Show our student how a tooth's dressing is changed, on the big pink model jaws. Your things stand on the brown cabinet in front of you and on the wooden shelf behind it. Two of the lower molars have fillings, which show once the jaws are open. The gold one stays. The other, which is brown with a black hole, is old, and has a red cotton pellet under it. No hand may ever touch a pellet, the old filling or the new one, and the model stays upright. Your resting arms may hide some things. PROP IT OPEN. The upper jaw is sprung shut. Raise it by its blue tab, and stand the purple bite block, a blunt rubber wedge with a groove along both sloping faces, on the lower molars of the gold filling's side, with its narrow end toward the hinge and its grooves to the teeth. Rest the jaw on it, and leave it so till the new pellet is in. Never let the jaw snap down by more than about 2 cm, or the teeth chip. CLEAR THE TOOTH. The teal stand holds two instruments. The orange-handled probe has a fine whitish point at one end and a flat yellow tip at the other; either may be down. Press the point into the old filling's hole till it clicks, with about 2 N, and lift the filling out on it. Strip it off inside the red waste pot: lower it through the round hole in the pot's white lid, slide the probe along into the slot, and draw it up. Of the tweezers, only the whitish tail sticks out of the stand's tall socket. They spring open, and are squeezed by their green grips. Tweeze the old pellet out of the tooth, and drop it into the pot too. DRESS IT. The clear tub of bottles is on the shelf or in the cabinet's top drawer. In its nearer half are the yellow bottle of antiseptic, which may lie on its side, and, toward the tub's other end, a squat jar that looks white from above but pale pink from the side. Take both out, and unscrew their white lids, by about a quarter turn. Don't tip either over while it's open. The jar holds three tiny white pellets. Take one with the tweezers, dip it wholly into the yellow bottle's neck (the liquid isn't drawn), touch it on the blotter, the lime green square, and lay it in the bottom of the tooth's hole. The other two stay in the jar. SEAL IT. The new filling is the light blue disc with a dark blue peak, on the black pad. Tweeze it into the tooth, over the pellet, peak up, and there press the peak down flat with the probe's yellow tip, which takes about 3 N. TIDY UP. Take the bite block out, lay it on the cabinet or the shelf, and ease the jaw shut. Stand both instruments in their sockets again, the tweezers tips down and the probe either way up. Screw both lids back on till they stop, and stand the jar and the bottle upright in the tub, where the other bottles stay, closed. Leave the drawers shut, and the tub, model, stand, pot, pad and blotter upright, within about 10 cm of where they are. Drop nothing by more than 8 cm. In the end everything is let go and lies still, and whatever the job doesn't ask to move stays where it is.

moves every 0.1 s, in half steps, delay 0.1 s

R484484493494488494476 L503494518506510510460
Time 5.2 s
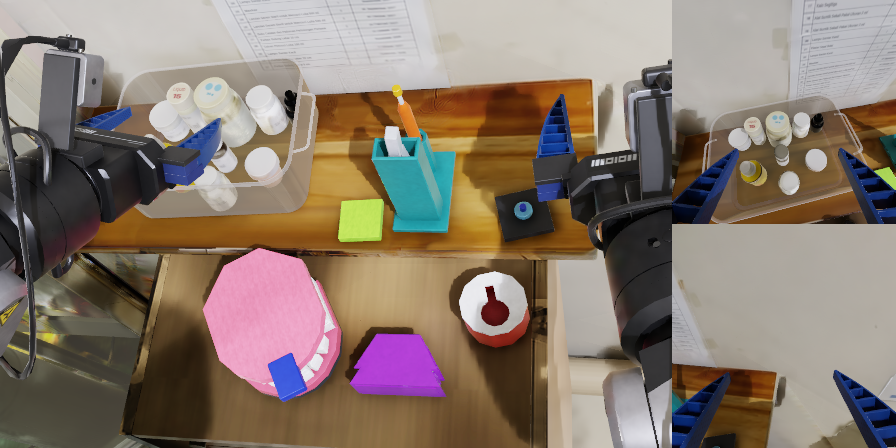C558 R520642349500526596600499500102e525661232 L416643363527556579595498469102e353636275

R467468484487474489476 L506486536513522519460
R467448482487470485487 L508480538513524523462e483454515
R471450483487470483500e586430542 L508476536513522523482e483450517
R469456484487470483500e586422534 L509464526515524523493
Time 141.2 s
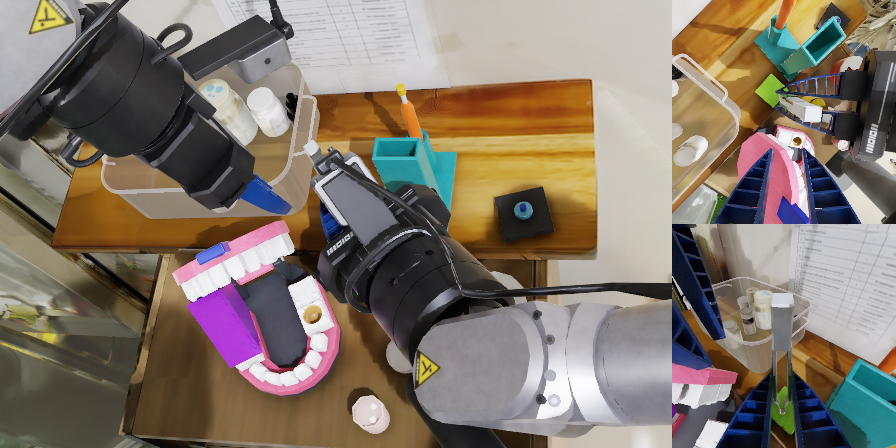C558 R453658345449535579584497555016e537588271 L443644336531595497563477426030e379577292

R497504510500512500500e494528508
R503500514500516500500e498534506
R503500514500518504500
R503502512500518502500
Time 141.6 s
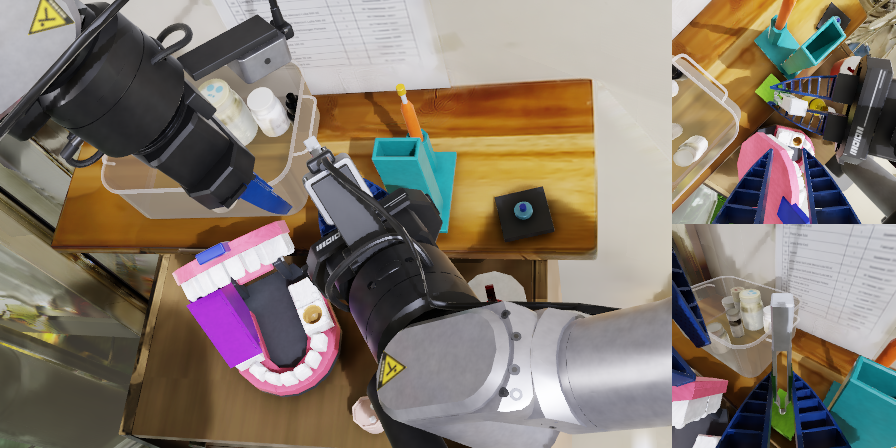C558 R453659348459535584589497545016e535592274 L443644336531595497563477426030e379577292

R502502508500512502500
R496498504e504520500
R498498504e508516498
hold
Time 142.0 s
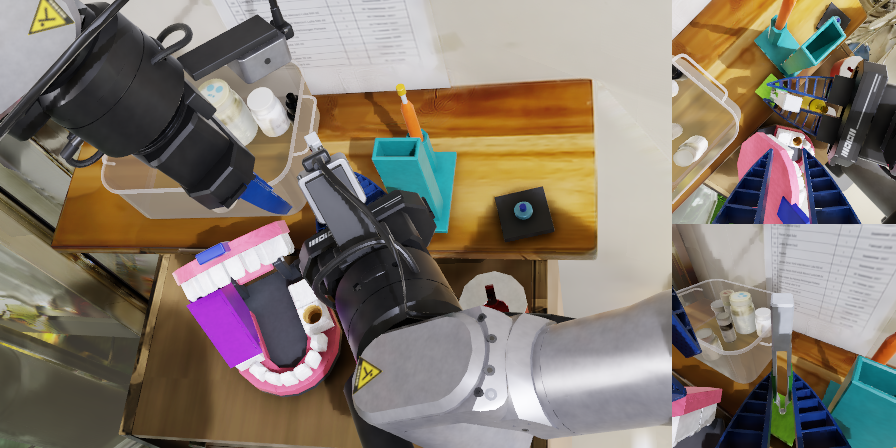C558 R453660349464535586592497540016e533595275 L443644336531595497563477426030e379577292

hold
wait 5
R502506500
R502512500
R500512498
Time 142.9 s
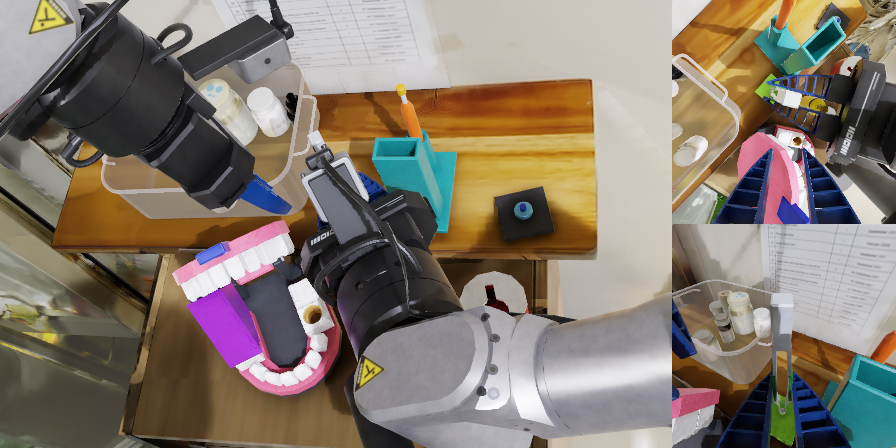C558 R454660349464535587592498539016e533596275 L443644336531595497563477426030e379577292

R498512498
R498510498e508524496
R500508498e512526493
R500504498
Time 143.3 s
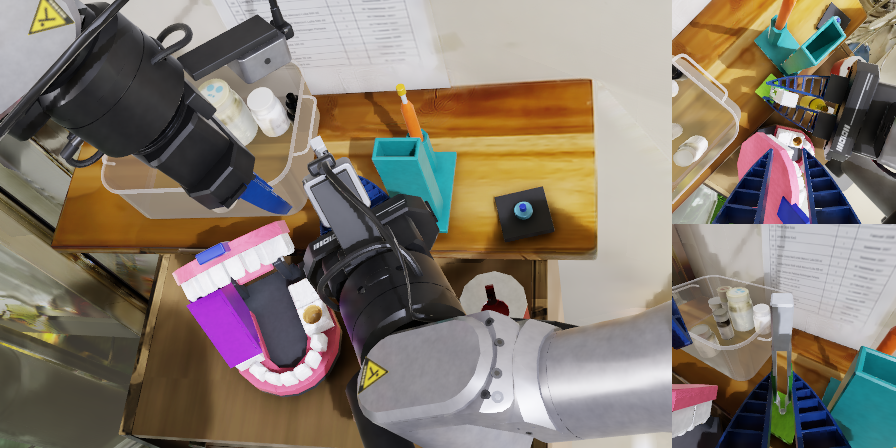C558 R453662349464535587592497539016e534599275 L443644336531595497563477426030e379577292

hold
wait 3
R500504500
R500506500
R500506500
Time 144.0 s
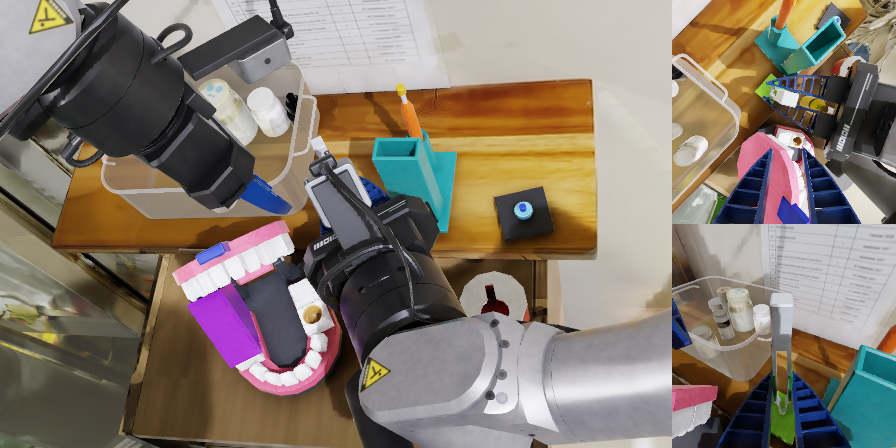C558 R453662349464534587592498539016e534601274 L443644336531595497563477426030e379577292

R502506498
R502506498
R502506498
R502504498
R502504498
R502504498
R502504498
R502504498
R502504498
R502504498
R502504498
R502504498
R502486494498498498500
R501468488
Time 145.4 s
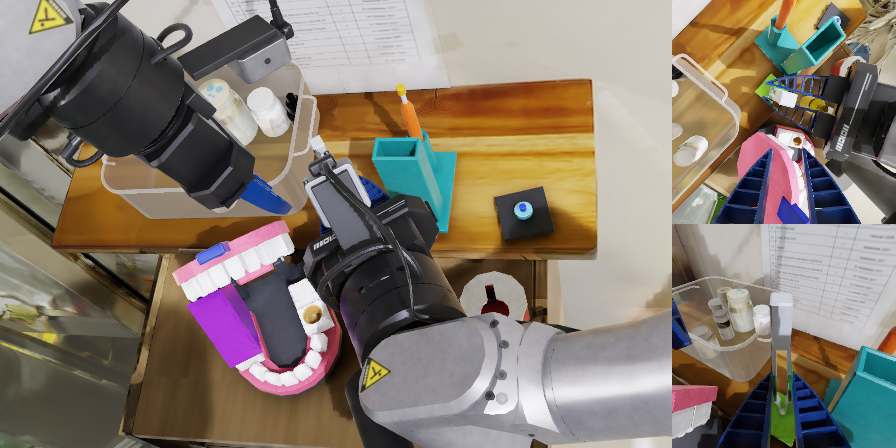C558 R453662349464535586592498539016e535600274 L443644336531595497563477426030e379577292

R498464464500486500500
R495464442504476502500
R501476436502476500500
R491478434502474500500
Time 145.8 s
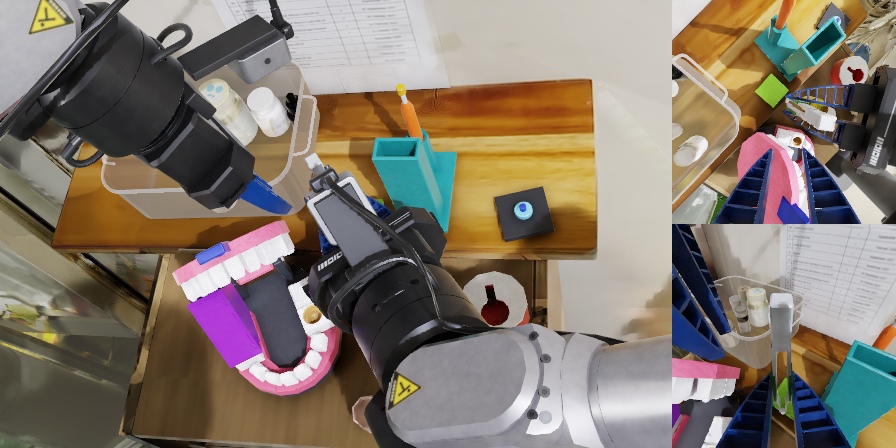C558 R454658340455536582587498549016e541595270 L443644336531595497563477426030e379577292

R483470435502472500500e546492460
R486476451502478500500e536498466
R476474457502478504500
R466476458502474502500
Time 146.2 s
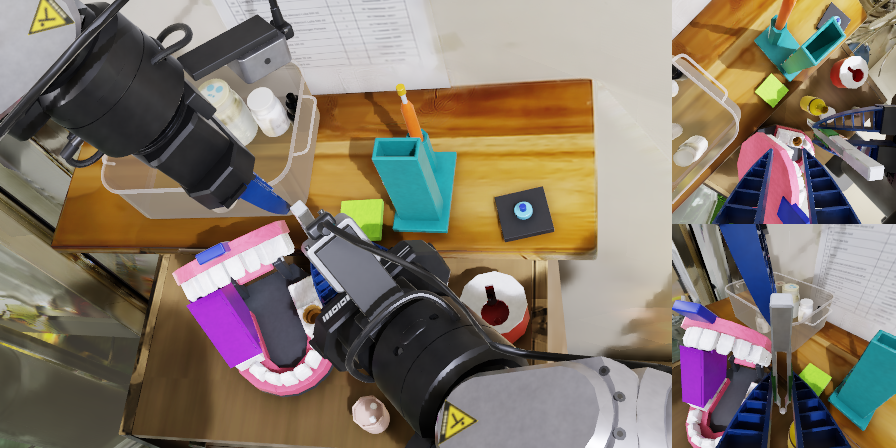C558 R451655328441537572577498564016e549594263 L443644336531595497563477426030e379577292

R468478466504478502500
R473492489506486500500
R476508501504492500500
R478512507
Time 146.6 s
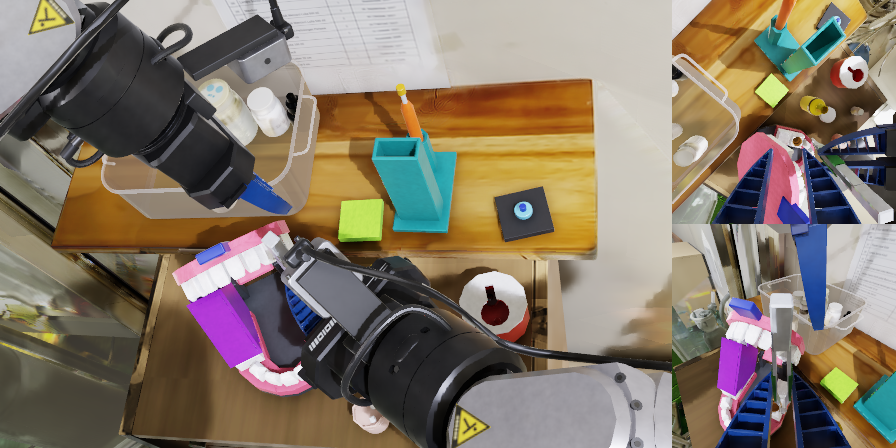C558 R445654322432536564568498573016e550593262 L443644336531595497563477426030e379577292

R482510505502496502500
R484504505
R486502505502496500500
R486500505
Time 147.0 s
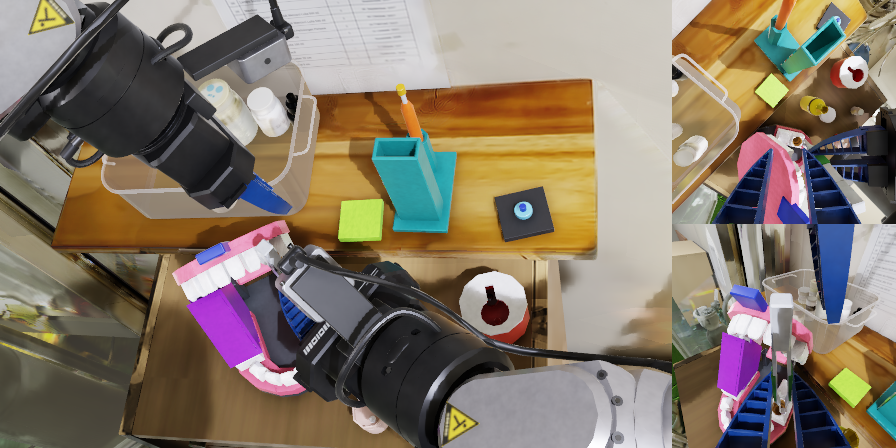C558 R443658322431537562566499575016e548597264 L443644336531595497563477426030e379577292

R488500507
R486502505504496500500
R490500504
R494494504
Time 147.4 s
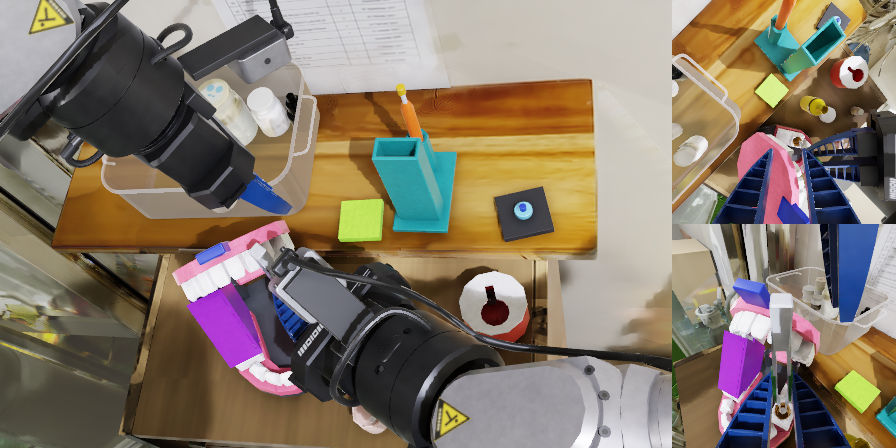C558 R441660323430537561565498576016e547598265 L443644336531595497563477426030e379577292

R496490504
R496490504
R496490504
R496490504
R496492502
R498494502
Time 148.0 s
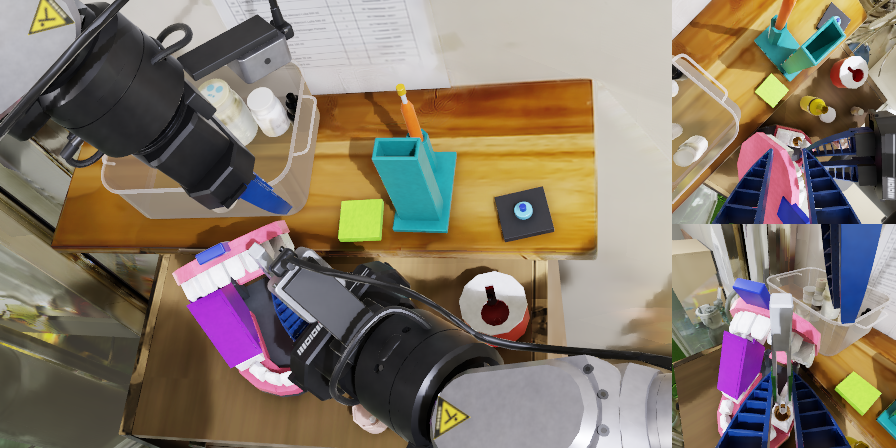C558 R440660323429536561565498576016e547599266 L443644336531595497563477426030e379577292

R498496502
hold
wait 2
R500506500498500502500
R500512500
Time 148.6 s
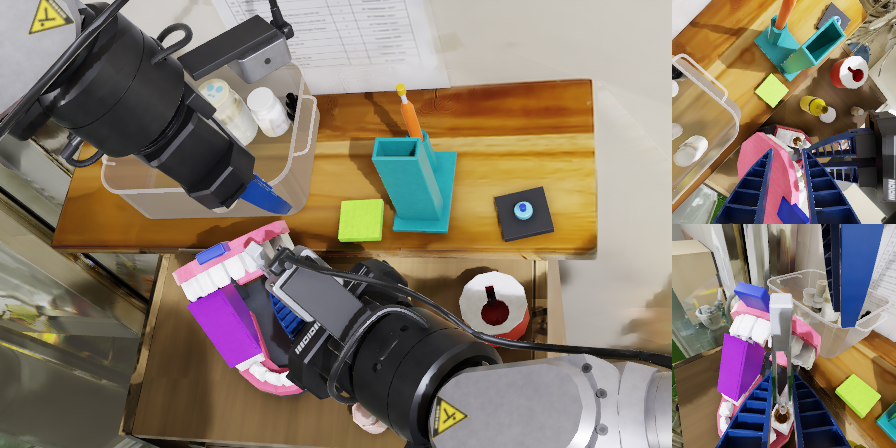C558 R440659323429536561564497577016e547599266 L443644336531595497563477426030e379577292

R502520498
R502520498
R502520498
R500518498
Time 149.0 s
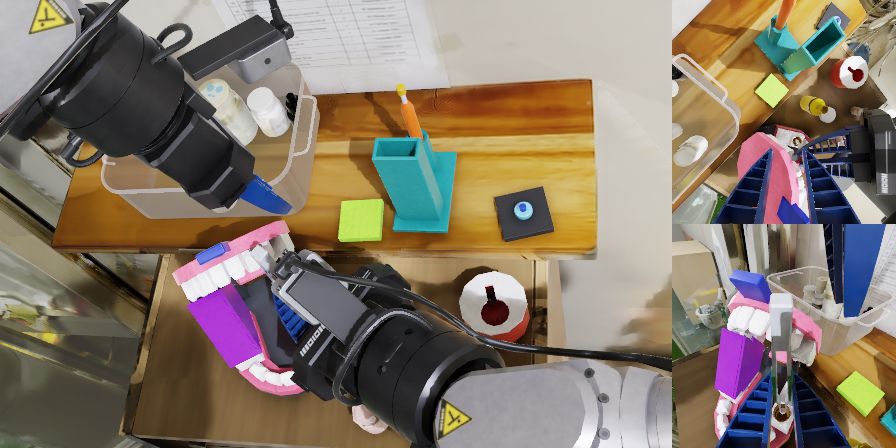C558 R440662324429535561564498577016e547601265 L443644336531595497563477426030e379577292

R500514498
R500514498
R502516498
R502512498
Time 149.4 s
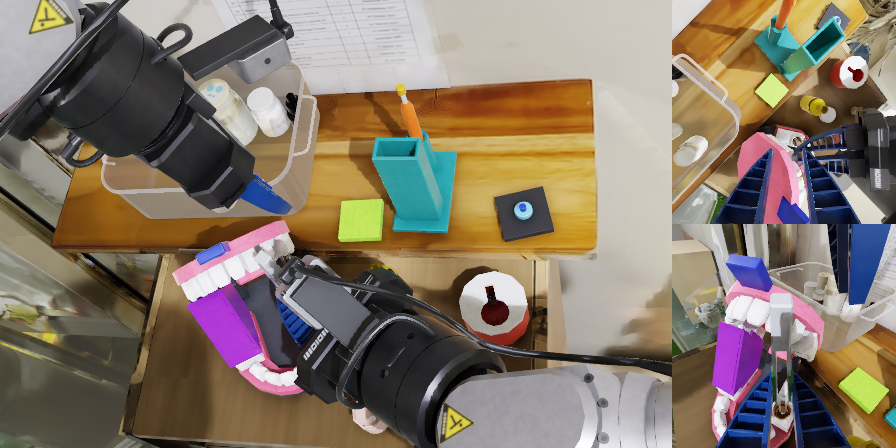C558 R440664323429535561564498577016e547603266 L443644336531595497563477426030e379577292

R500506500
R500504498
hold
hold
R500502498498502500514
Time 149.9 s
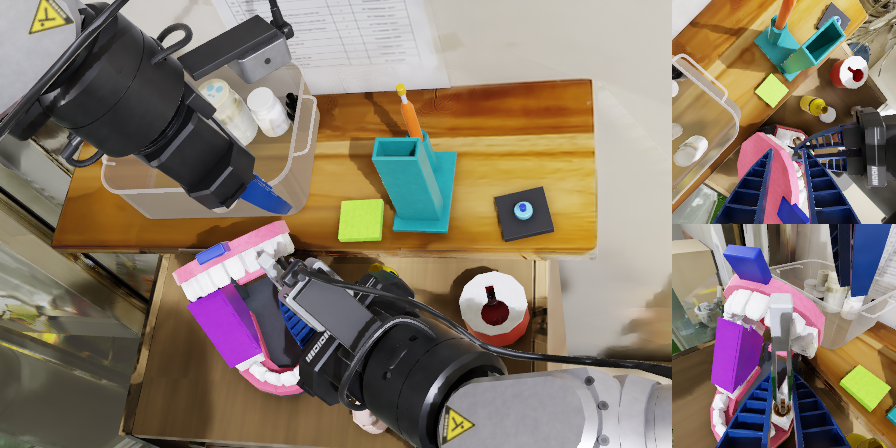C558 R440665323429535561564498577016e547604265 L443644336531595497563477426030e379577292

hold
R500502498500500500495
R500502498500500500488
R500502500500500500493
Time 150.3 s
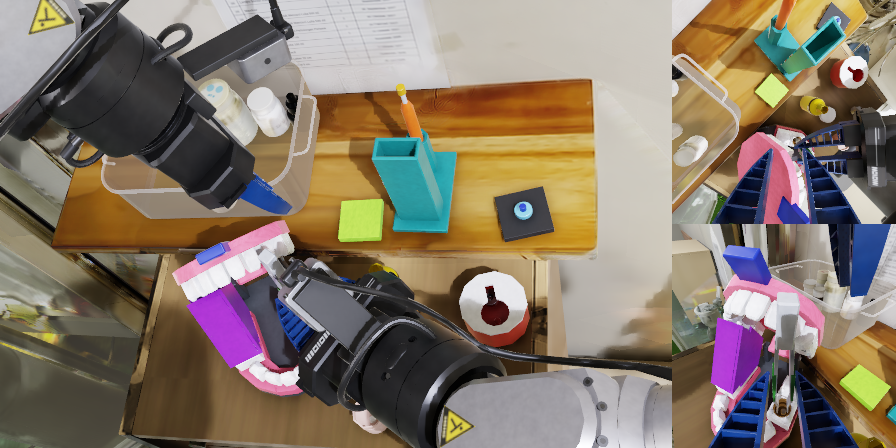C558 R440665323429535561565498576021e547604266 L443644336531595497563477426030e379577292

hold
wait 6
R500484500
R500470500
R500458500
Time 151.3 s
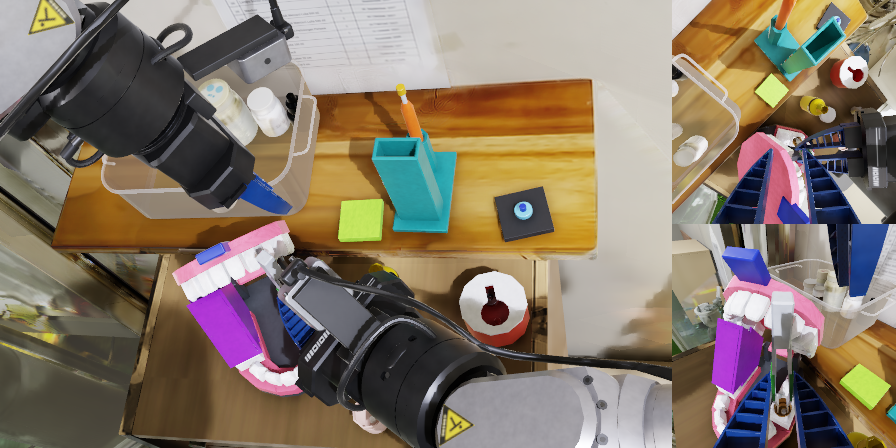C558 R440664323429536561565499576018e547603266 L443644336531595497563477426030e379577292

R500458500
R500474500
R500488500
hold
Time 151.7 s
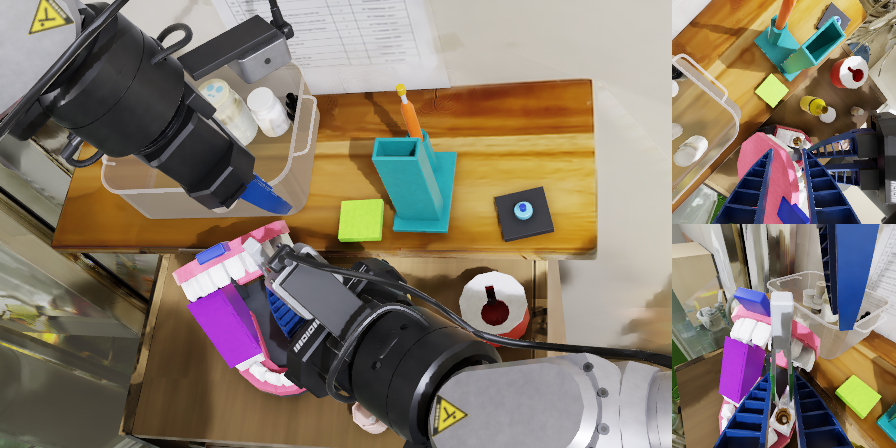C558 R440658323429535561565498576018e547598265 L443644336531595497563477426030e379577292

hold
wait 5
R534470492500502500500
R567440485500504500500
R578444492502508500500
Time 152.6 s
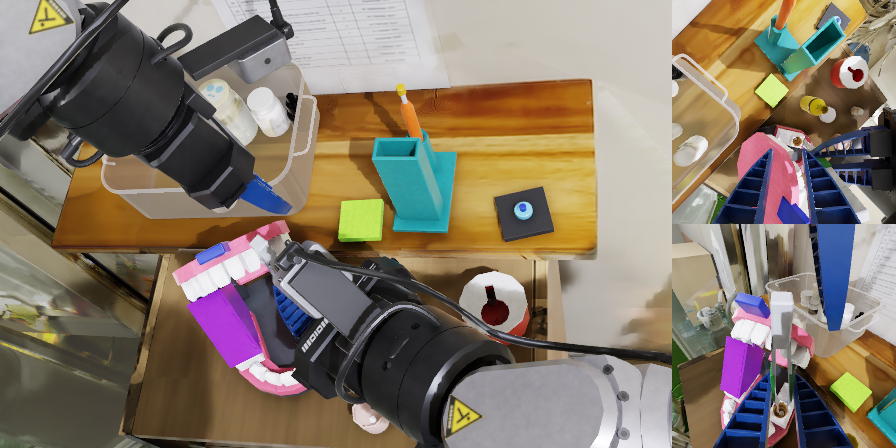C558 R445654322430536561565499576018e550595262 L443644336531595497563477426030e379577292

R572464500500510500500
R568476503500510500500
R567492513502514500500
R567508517500516502500
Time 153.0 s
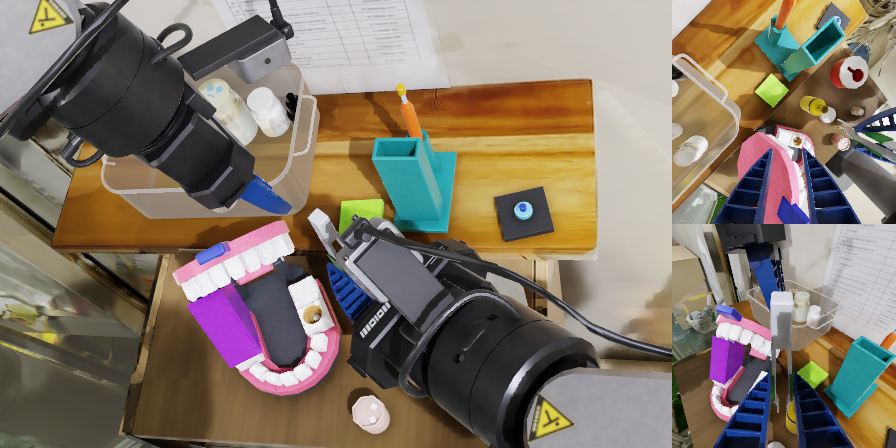C558 R460647322434535567571498571018e559587250 L443644336531595497563477426030e379577292

R569516519498516502500
R545510514500510500500
R543512520500512500500
R554518529500516502500
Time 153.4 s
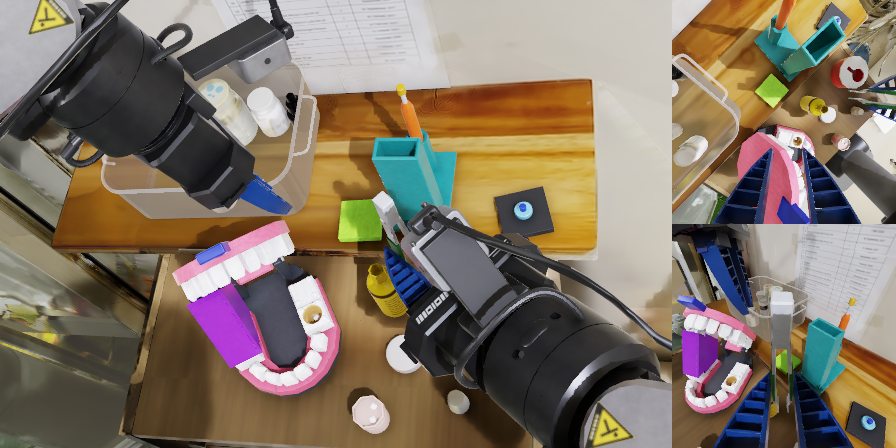C558 R471649325441535572577498564018e563588244 L443644336531595497563477426030e379577292

R566524535500518500500
R541516520500512500500
R539508528500514500500
R546506540500518500500
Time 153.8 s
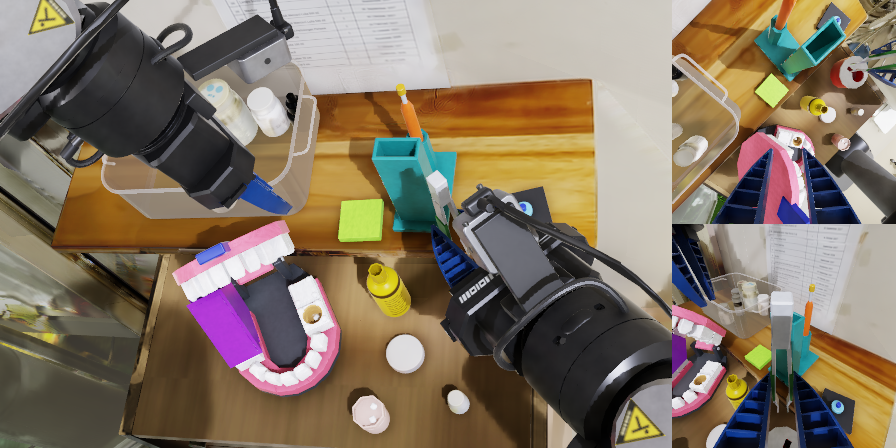C558 R481652331448535578583498556018e564590242 L443644336531595497563477426030e379577292

R550506544500518500500
R534506530500512502500
R525508529502512502500
R519510527502510500500
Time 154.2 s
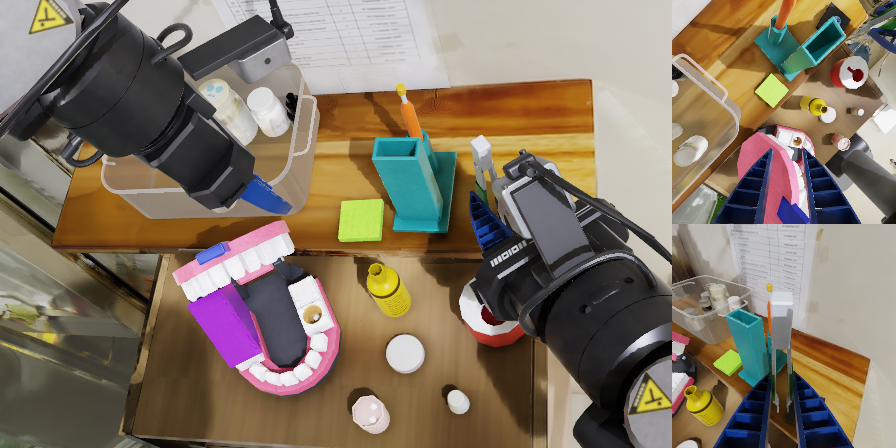C558 R489653338457534584589499546018e564591242 L443644336531595497563477426030e379577292

R515510523500508500500
R515508519500508500500
R511506515500506500500
R509506512500504500500
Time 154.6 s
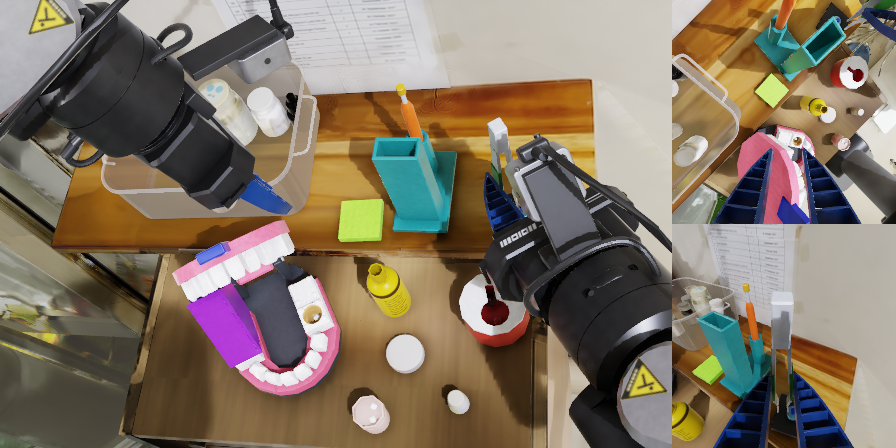C558 R492655342462534586591499540018e563593245 L443644336531595497563477426030e379577292

R509506512500504500500
R509506512500506500500
R509508512
R504506508
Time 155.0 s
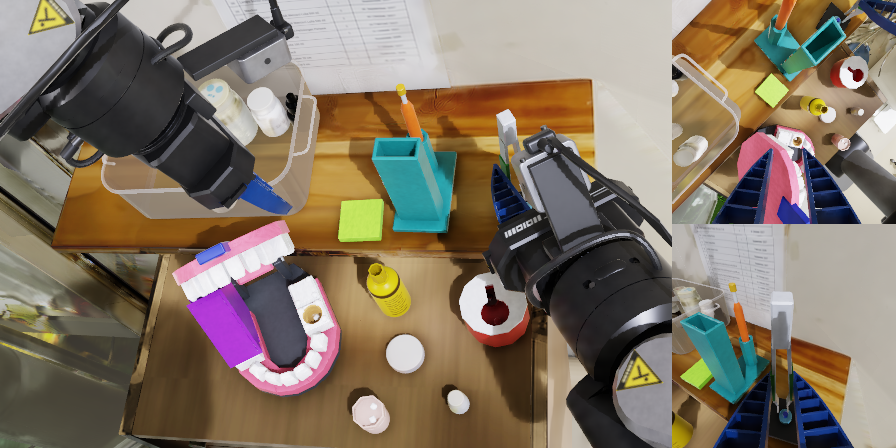C558 R494656344465534588593498537018e562593246 L443644336531595497563477426030e379577292

R504502506
R500502502
hold
hold
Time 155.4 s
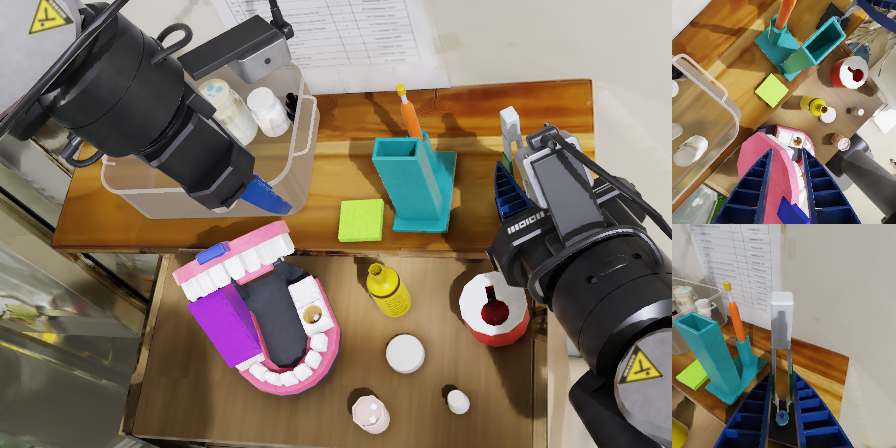C558 R495656345466534588593498537018e562594246 L443644336531595497563477426030e379577292

R500508500500502502500
R500512500
R500514500
R500510500
R500508500
